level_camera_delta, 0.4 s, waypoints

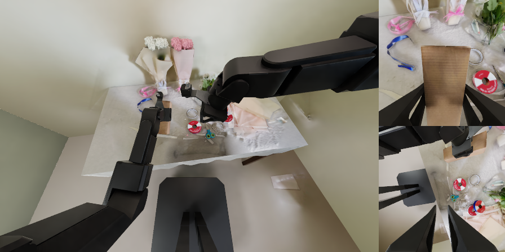R 51 306 212, -30 95 6, 18 0 98, 23. L -139 488 366, 7 77 63, 100 -1 -10, 57. Base. Camera 630, 0 86 50, 100 0 0

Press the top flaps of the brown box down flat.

R500500500500500500501 L488511546482499503497 B500500500
